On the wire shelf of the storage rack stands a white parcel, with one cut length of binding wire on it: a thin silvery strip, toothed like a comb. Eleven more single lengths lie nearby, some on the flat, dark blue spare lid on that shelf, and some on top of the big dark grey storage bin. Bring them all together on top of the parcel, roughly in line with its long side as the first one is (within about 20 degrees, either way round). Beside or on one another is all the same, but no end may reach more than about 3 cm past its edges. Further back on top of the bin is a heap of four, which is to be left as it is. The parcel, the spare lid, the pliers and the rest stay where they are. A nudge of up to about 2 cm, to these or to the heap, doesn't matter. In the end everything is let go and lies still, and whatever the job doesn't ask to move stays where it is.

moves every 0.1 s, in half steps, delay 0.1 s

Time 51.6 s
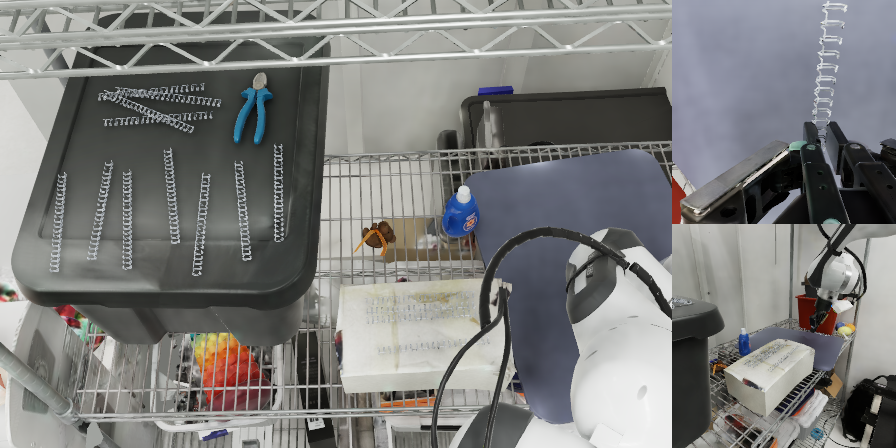C557 R603764379500595531400499503012e538648277

R316410458497400498490
R314430454498398496490
R313454456499396494490
R315468457500396493490
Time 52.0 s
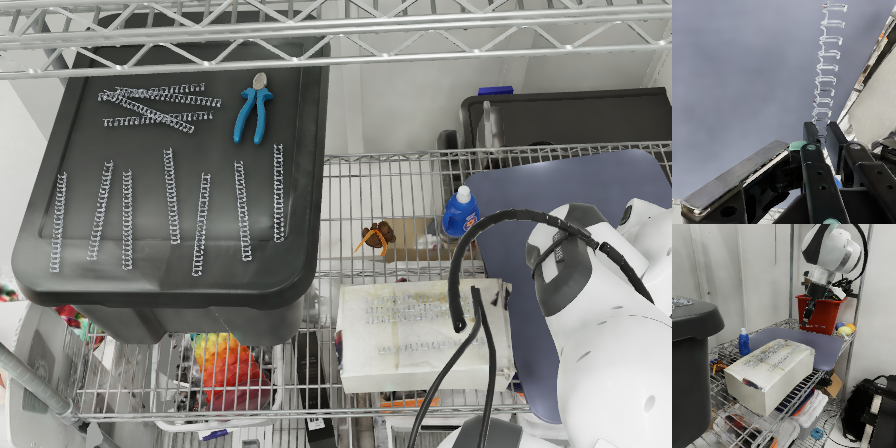C557 R574751377484595527410498456012e532632270

R317480461500396493490
R322486464500396493490
R338488469502396494490
R353490472503398492490
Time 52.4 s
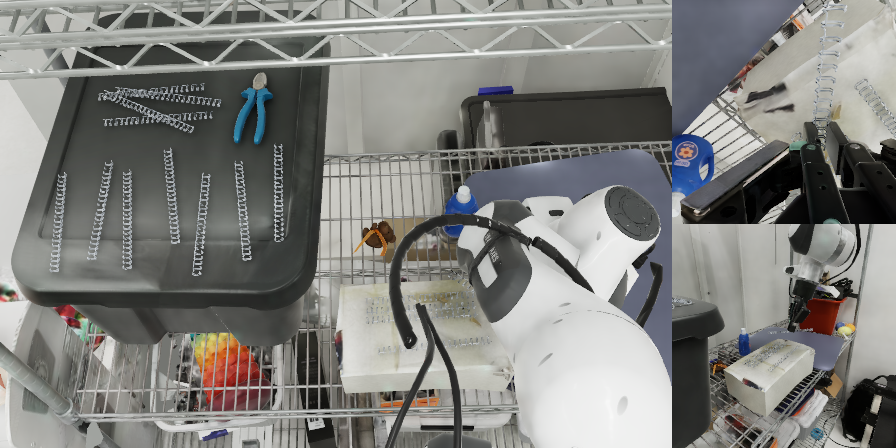C557 R544749373473595515444497417012e527626267

R379498478503408492490
R398506484505420493490
R429522489503438495490
R455534495503454495490
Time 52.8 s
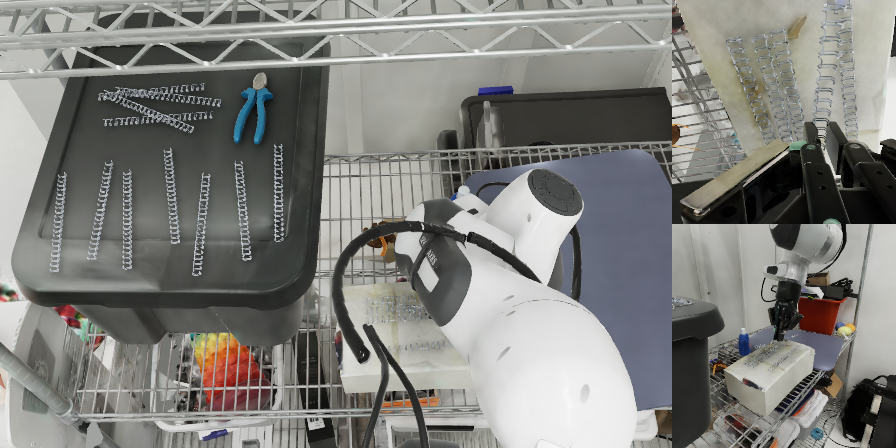C557 R522749370469595503485498401012e523624268

R483542500503470495490
R498546506503482495490
R509538511503490495490
R513530516506492495490
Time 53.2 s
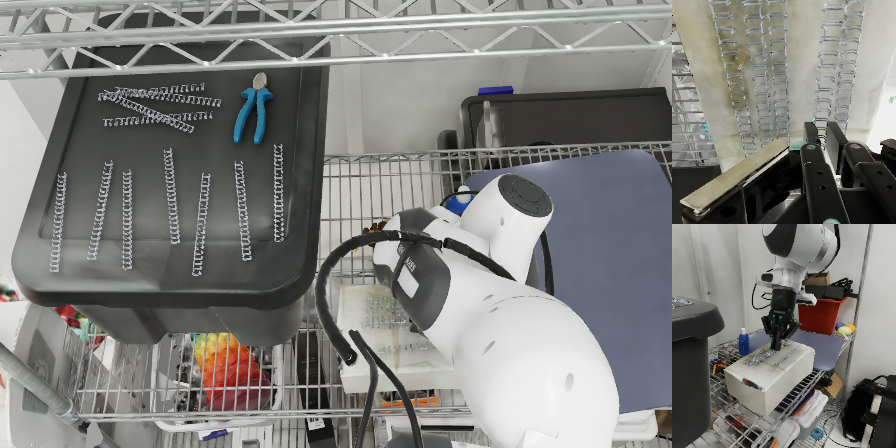C557 R516754367468595497499497400012e523626270

R515518523507494493490
R516510526507496493490
R518506527507496493490
R518504527509496494490
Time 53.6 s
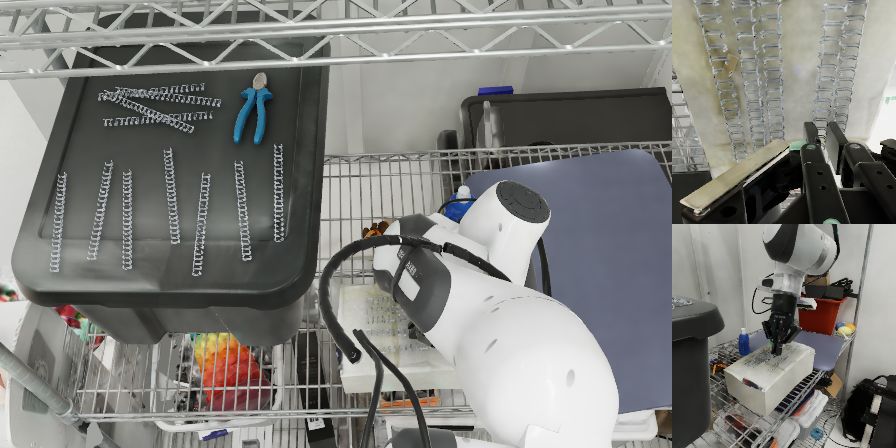C557 R516757366468595496500496400012e523627271

R518504527509496494490
R518504527509496494490
R514504522506496495490
R508504516
R505504511
